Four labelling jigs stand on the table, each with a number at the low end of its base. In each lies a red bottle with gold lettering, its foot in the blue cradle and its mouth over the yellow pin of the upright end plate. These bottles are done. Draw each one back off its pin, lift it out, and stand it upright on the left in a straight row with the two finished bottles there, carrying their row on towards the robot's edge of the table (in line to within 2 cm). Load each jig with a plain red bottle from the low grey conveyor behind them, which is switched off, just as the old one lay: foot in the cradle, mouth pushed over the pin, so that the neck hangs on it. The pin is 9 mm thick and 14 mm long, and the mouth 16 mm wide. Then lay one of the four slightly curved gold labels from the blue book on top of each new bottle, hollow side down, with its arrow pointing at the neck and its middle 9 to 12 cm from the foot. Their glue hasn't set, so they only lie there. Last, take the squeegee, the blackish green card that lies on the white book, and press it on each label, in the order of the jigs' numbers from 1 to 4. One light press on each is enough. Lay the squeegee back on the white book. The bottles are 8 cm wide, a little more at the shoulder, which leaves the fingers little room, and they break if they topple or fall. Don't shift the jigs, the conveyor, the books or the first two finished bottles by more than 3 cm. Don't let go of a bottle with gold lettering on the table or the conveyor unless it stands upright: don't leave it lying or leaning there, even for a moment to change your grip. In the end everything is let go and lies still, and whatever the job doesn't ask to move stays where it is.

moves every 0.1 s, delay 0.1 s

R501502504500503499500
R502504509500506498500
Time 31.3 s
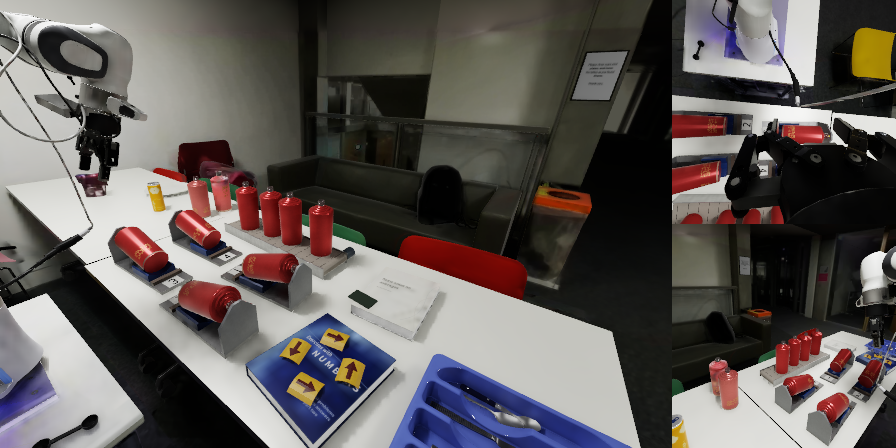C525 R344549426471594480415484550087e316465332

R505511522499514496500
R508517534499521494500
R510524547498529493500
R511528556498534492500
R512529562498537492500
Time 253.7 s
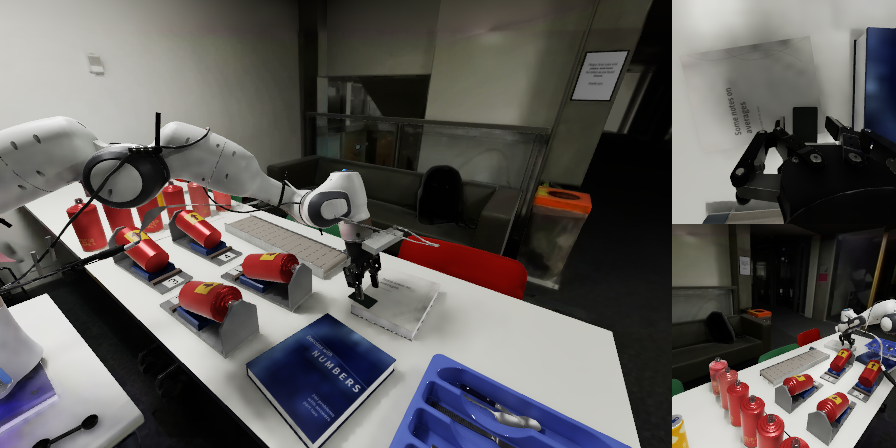C525 R526625409522595479432500427068e403533381

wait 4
R498502500
R497505500
R496508499
R496510499
R496511499
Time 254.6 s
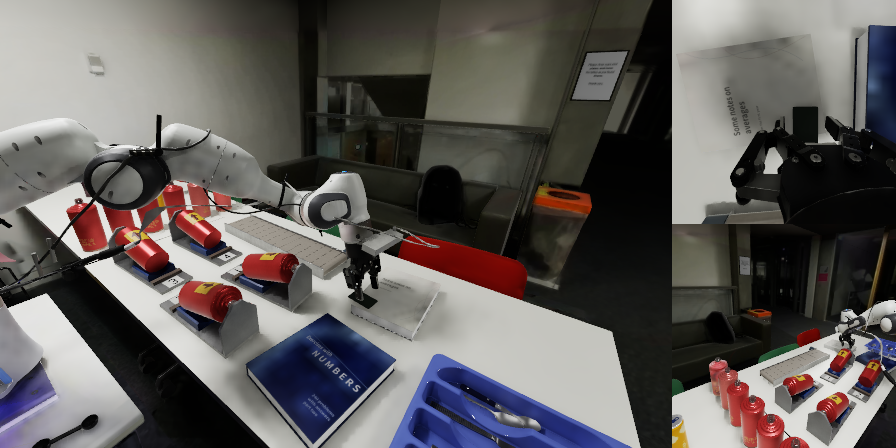C525 R526626409522595479432499427068e403533381

R496510499
R496510499
R497510499
R497510500
R497510500
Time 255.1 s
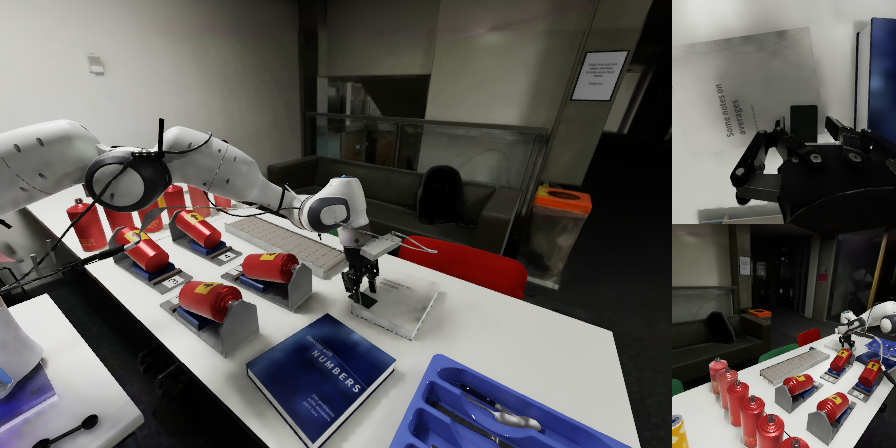C525 R525629408521595478432498427068e403534381

R497510500
R497510500
R497510500
R497510500
R497511500
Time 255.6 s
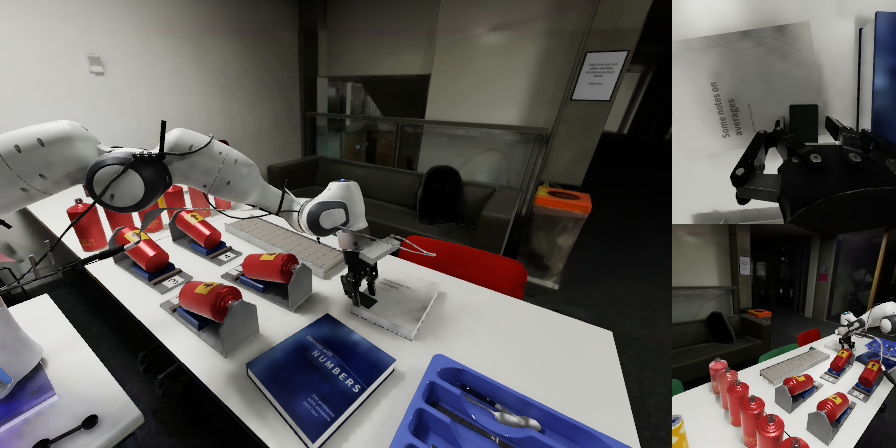C525 R524631408521595478432498427068e403535381

R500500500500500500500
hold
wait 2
R500500500500500500460
R500500500500500500460
R500501500500500500460
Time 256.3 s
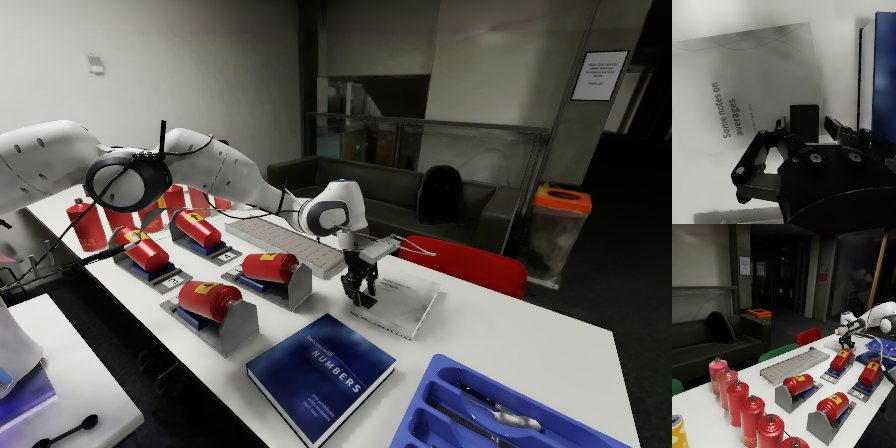C525 R525631408522595478432499427060e403535381

R498503499500500501460
R498504498500500501460
R498504498500500501460
R498504498500500501460
R498504498
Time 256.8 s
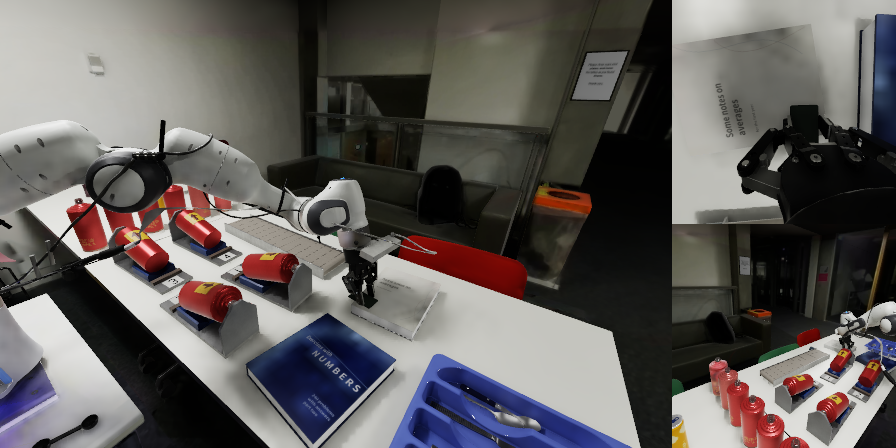C525 R525630408522595479432499427046e403534381

R498504498
R498504498
R498504498
R498504498
R498504498
R498504498
R498504498
R498504498
R498504498
R498504498
R498504498
R499498499
R500493499
R498476498
R497460499
R489439499
R479423498
R462419499499498499490
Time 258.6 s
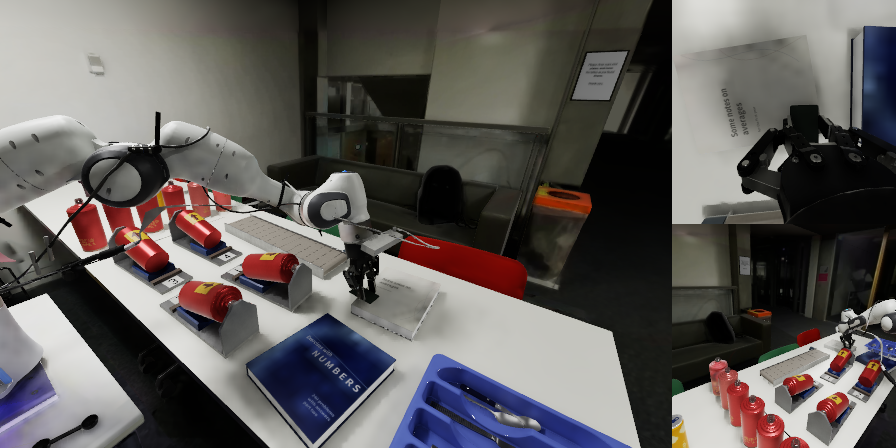C525 R525623407522595478431499428046e402529381

R447420500498497499490
R431430506496496497490
R422440509496496495490
R411454513495495493490
R404464515495495491490
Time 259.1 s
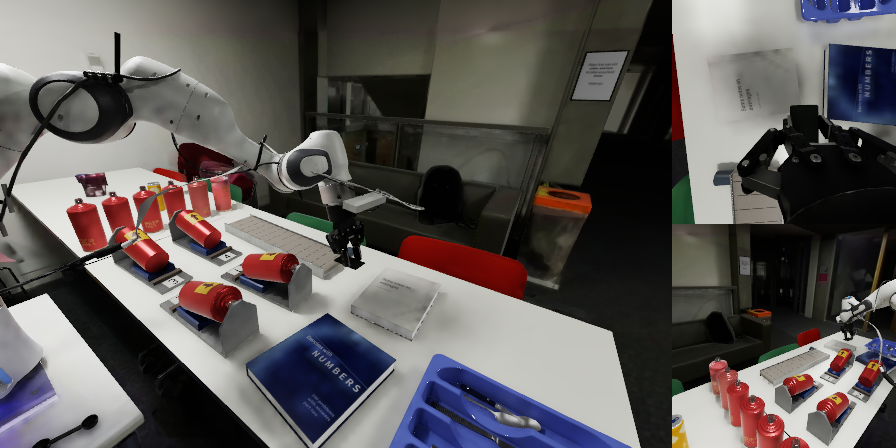C525 R511599412525594475434497425046e390503382

R397474519495494490490
R394480521496493489490
R395485522497492489490
R398488521497492489490
R411494517499493490490
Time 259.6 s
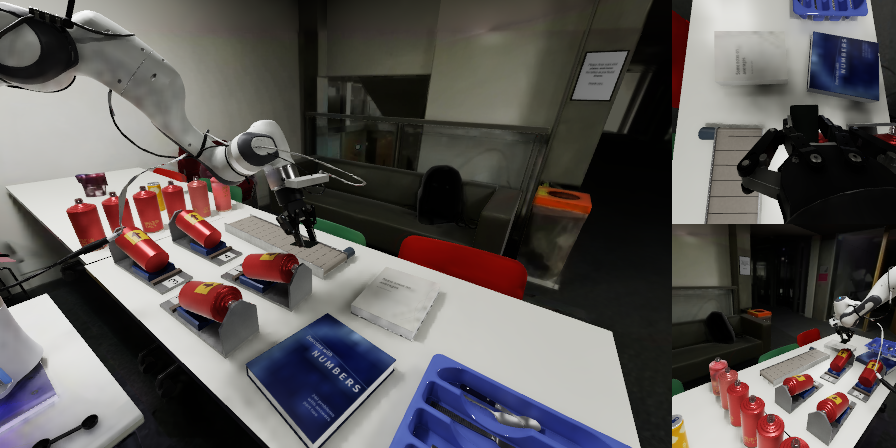C525 R479593426537587468441495419046e370483385

R423498514500494491490
R444506507501496493490
R459511503502497494490
R477515498503498496490
R489517497504498497490
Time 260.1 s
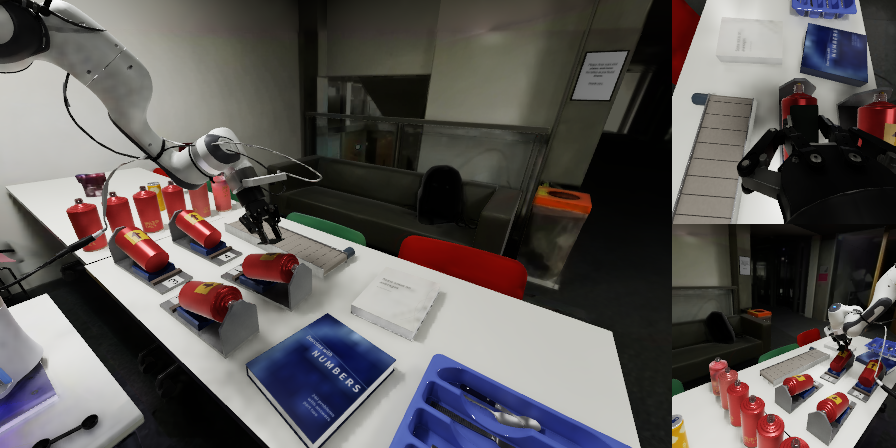C525 R455597433546582465446495416046e358476385

R496513497504499498490
R500510498504499498490
R500505501504499498490
R499501502504499498490
R498498503504499498490
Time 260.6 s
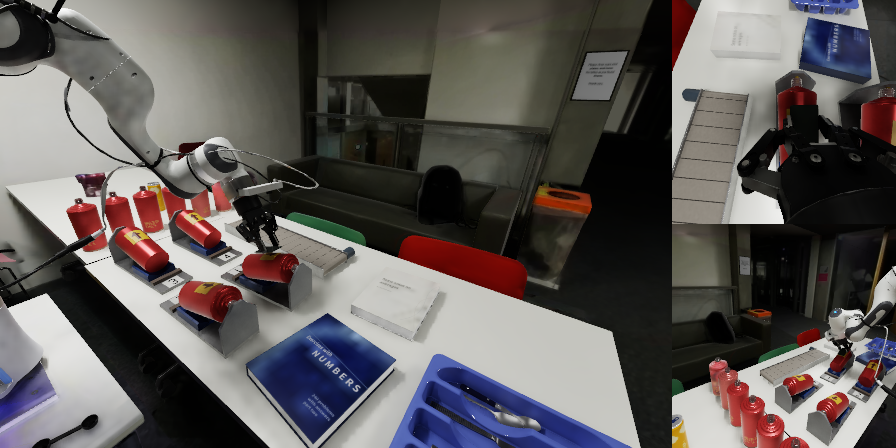C525 R454602431547581465446495416046e359477386

R498497503504499499490
R498496503504499499490
R498497503504499499490
R497497501503500499490
R496496500
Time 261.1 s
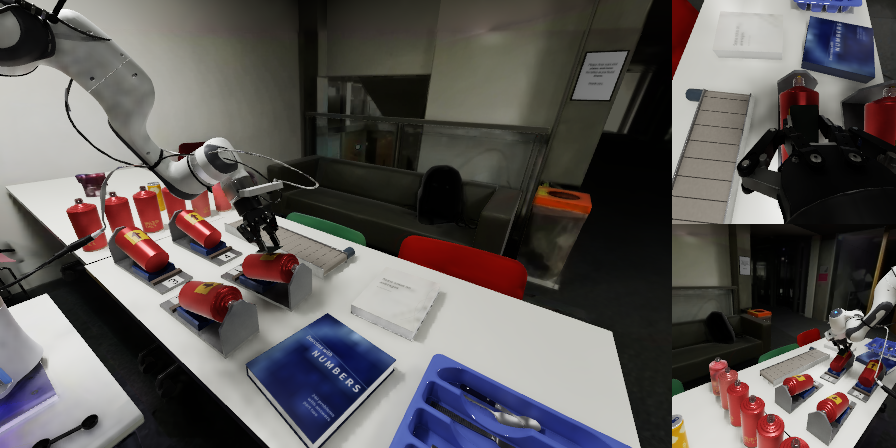C525 R455602432548581467447497415046e359477386

R496496499
R497496499
R498497499
R499498499
hold
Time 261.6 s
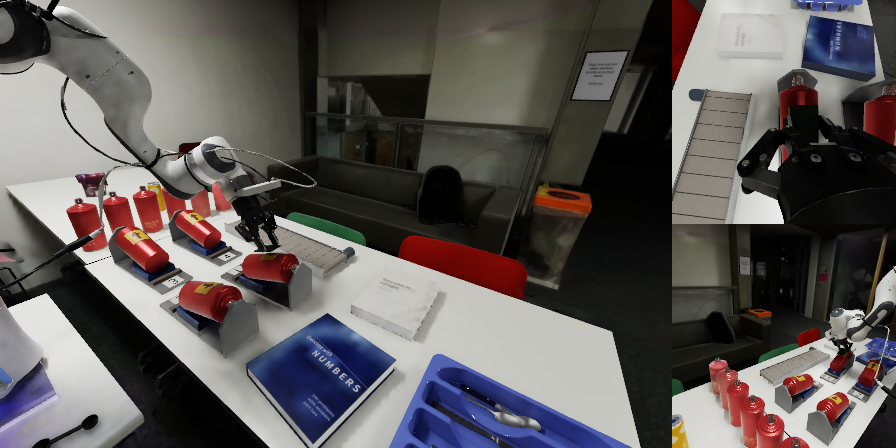C525 R454601432548582468447499415046e358476385

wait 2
R502503500
R502505500
R503507499
R504510499
R505512500
R506514500
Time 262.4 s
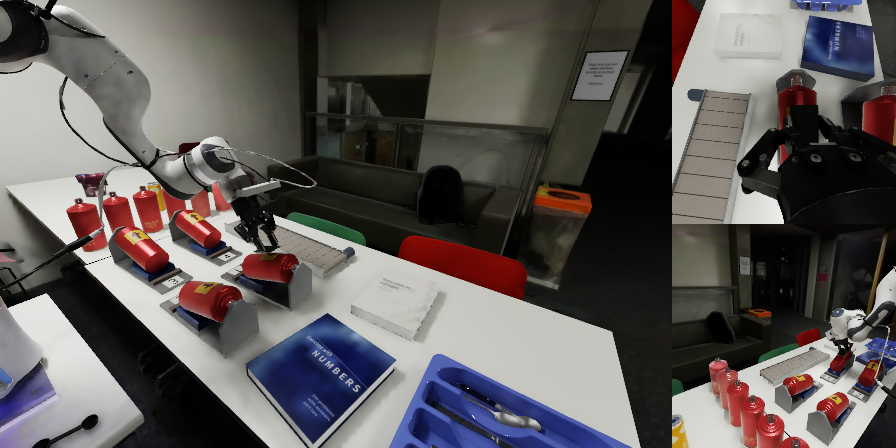C525 R453602431548582468447499415046e358476385

R506515501
R506515501
R507514501
R507513501
R507511502
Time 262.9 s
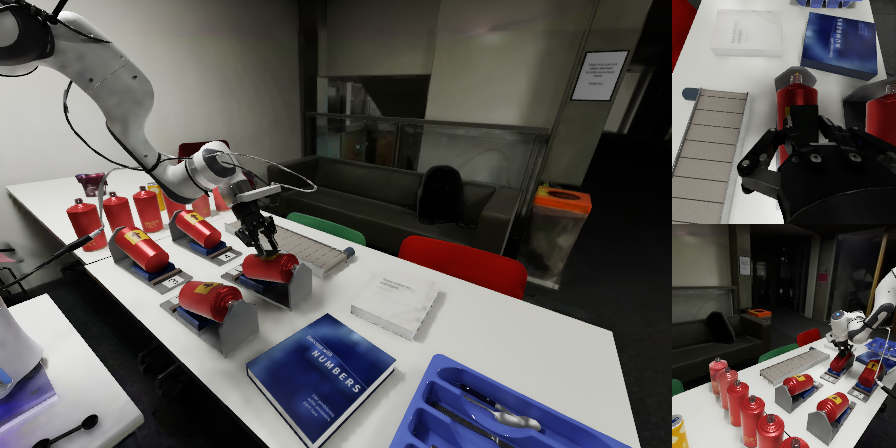C525 R454605430548582468447499415046e358477386

R507509503
R506508503
R506508503
R506508503
R506508503
R506507503
R506507502
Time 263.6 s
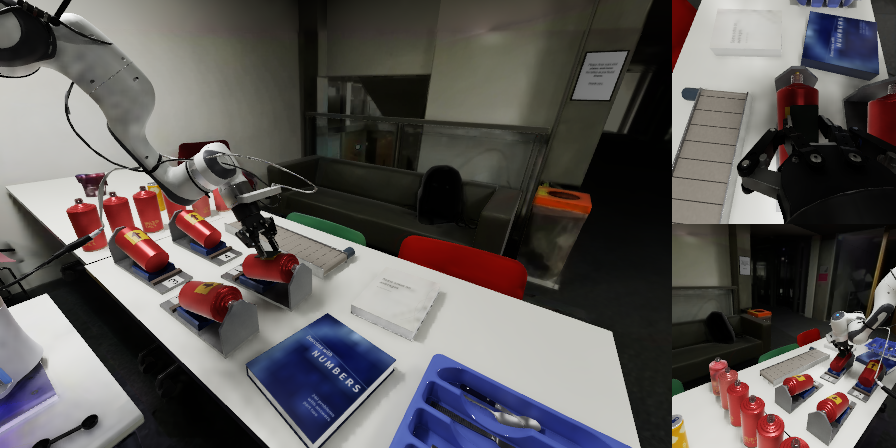C525 R454606430549582469447499415046e359478387

R505507501
R504508501
R504508500
R504508500
R503503501
R501499502
R494487498
R487476495
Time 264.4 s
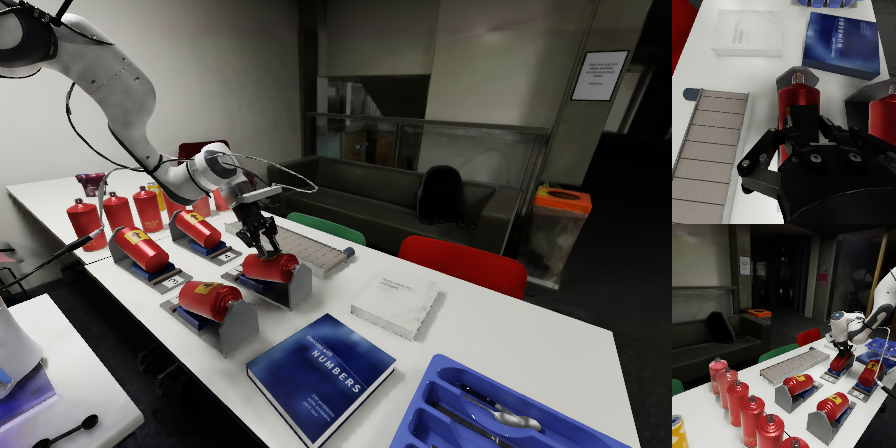C525 R454605431549581469447499415046e359477386

R473468481
R459461467500502501490
R442464444
R431468428499503500490
R427476420499503500490
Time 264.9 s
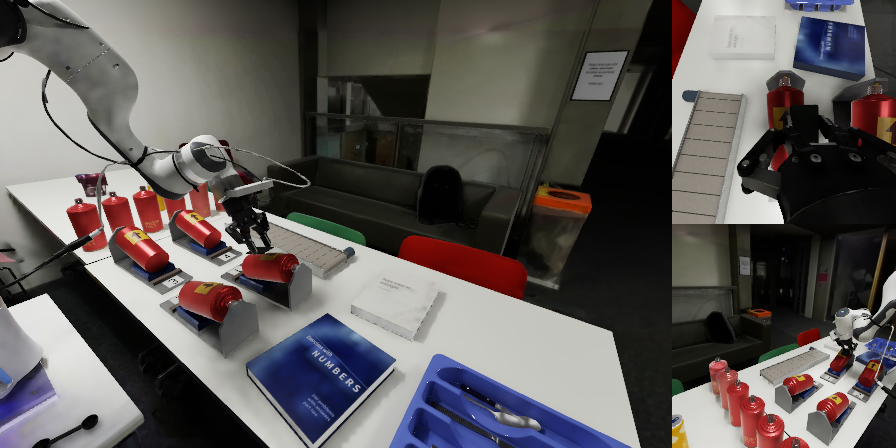C525 R447599424548582469446500416046e353472379

R428483418500503500490
R438491427500503500490
R449498435
R465504450
R478509463
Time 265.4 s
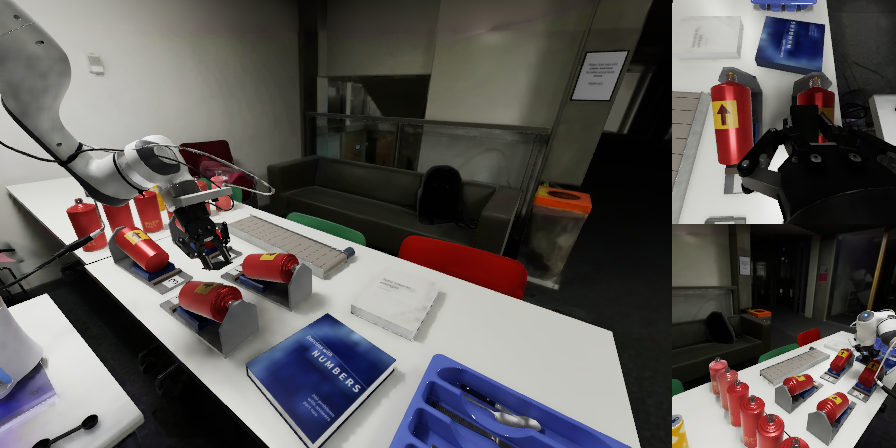C525 R427598402547582467443499418046e341464360

R489511477
R496513487
R499511492
R501510495
R501509496
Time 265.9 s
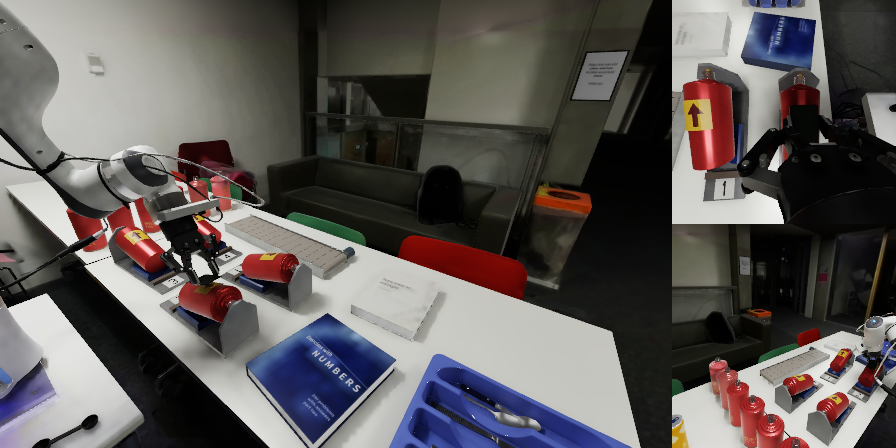C525 R422603393547581466443499418046e340463357

R502507496
R503506497
R504505497
R504505497
R504507497
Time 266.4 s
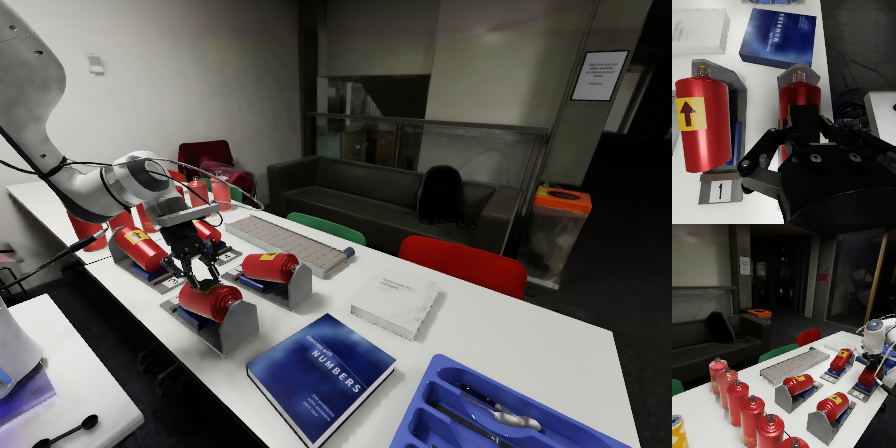C525 R422606393548581467443499418046e342464359

R504507496
R504507496
R503507495
R503507495
R503507495
R503507495
R503507495
R503507495
R502502496
R500497497
R493485505500502503490
R485474513501501504490
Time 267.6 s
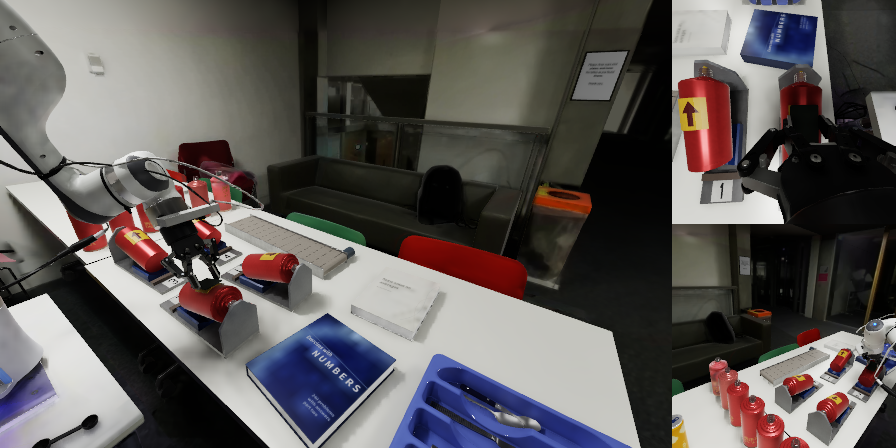C525 R422606393548581467443500418046e342464359

R472467532502500506490
R461462546503499507490
R448468562504498510490
R439476571505498512490
R433483574506498514490
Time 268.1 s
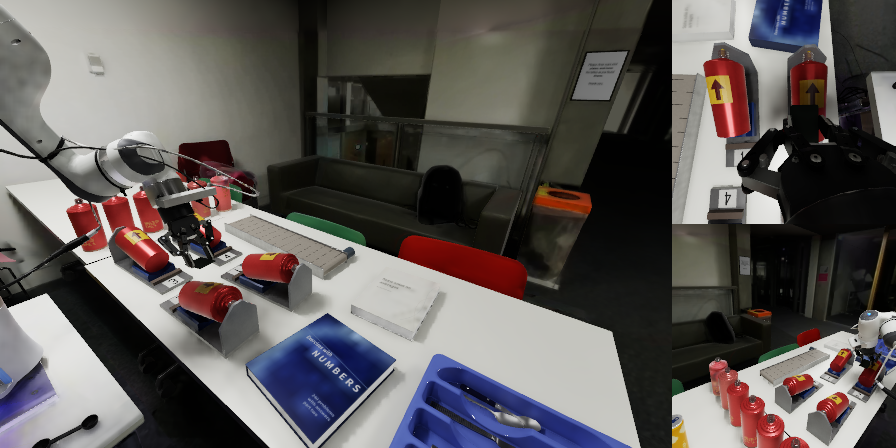C525 R412598410540587473442502418046e336463356

R430488573506497515490
R424491566506497516490
R420494560505497517490
R412495550505497517490
R406495543505497517490
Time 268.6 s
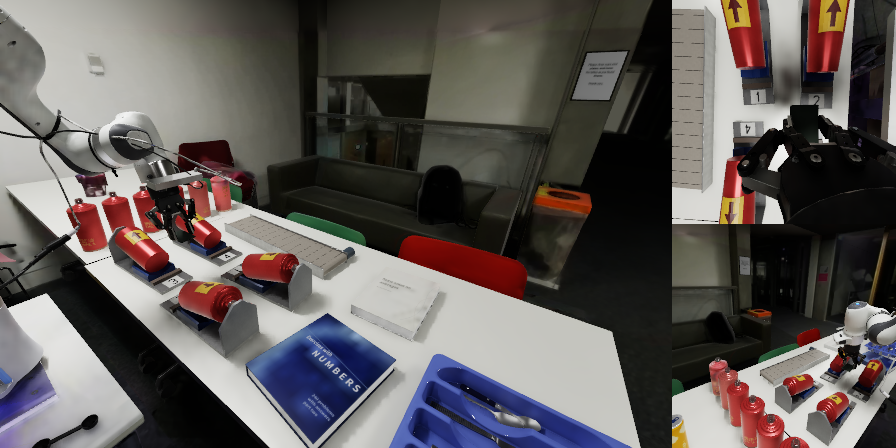C525 R389596436527595486444503417046e334463358

R404497534505497517490
R404498529506497516490
R416503524506497514490
R427508520505497512490
R445515514503498509490
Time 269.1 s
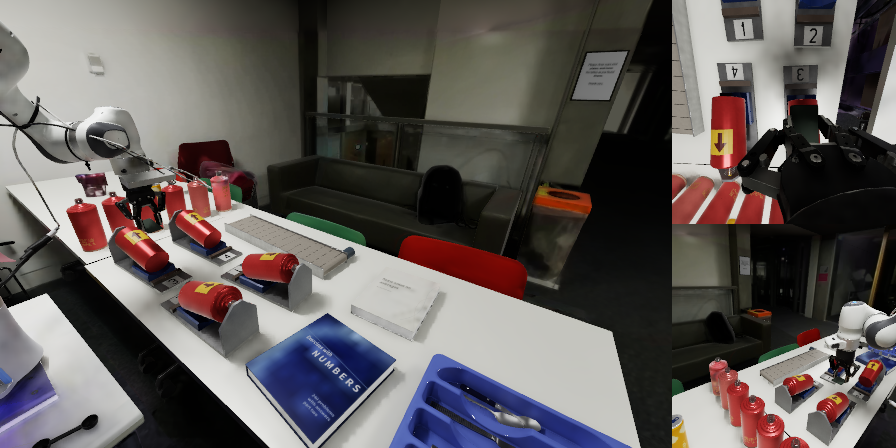C525 R353596454507600496445501417046e331463361

R458520509502498507490
R473519505501499505490
R482516501500499504490
R488509499
R490503498
